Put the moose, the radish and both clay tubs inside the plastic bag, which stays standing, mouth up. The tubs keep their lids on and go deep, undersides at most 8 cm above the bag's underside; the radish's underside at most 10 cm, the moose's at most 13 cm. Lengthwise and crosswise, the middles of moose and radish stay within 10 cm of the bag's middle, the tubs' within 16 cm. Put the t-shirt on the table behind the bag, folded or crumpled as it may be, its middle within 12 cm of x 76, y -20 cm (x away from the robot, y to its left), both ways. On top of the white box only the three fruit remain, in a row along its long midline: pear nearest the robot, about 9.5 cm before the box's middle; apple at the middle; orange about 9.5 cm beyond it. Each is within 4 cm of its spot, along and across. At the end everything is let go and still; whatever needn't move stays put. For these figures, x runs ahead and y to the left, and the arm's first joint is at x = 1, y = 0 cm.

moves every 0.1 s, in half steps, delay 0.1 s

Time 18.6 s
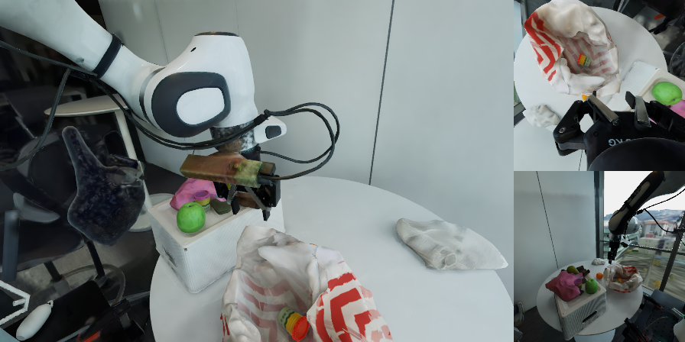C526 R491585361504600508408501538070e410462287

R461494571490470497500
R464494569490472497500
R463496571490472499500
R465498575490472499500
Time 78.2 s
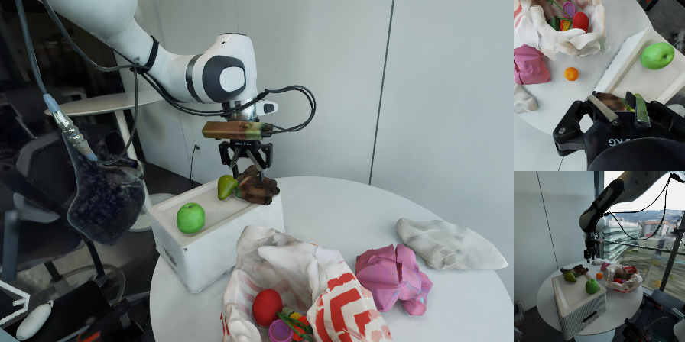C526 R490584402500600501405499531071e425472311

R505518617504508502500
R507518615502508502500
R508518613502506502500
R508518613500506502500
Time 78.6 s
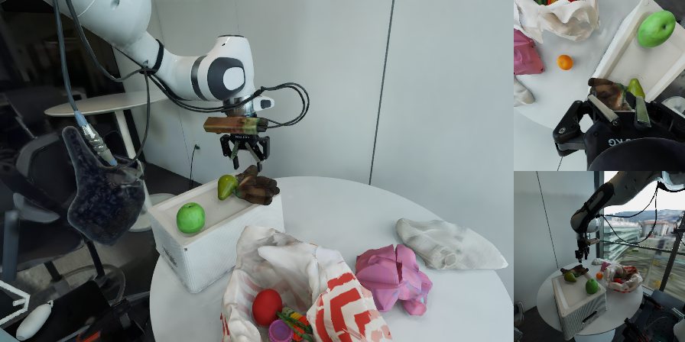C526 R489583418501600505406499535071e428477318

R508518613500506502500
R508518611500506500500
R508520611500506500500
R506520611500508502500
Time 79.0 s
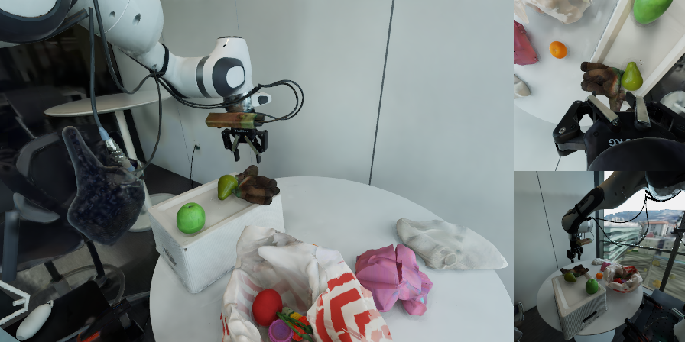C526 R488583432503600507407500537071e430483326

R506522605500508502500
R509522581500506502500
R512524571
R512522561
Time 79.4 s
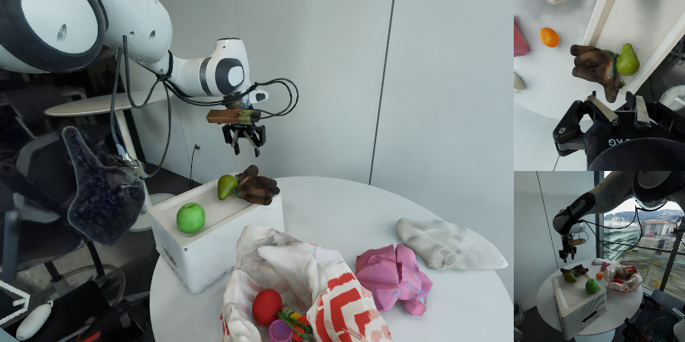C526 R488583445504599509408500539071e432490334

R511520555498504502500
R509520551
R508520543
R507522537
